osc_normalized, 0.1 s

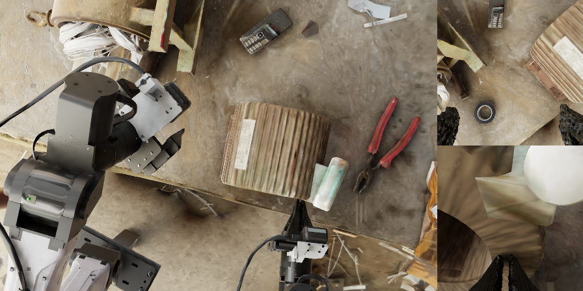R 290 -72 109, 90 35 -24, 36 -93 -2, 8. L 311 218 295, 55 -22 -80, -37 -93 0, 79. Camera 285 122 967, 4 0 -100, 47 -88 2

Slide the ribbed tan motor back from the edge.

[-0.037, -0.045, -0.119, -0.044, 0.104, -0.062, 0.82, 0.000, 0.000, 0.000, 0.000, 0.000, 0.000, -0.69]
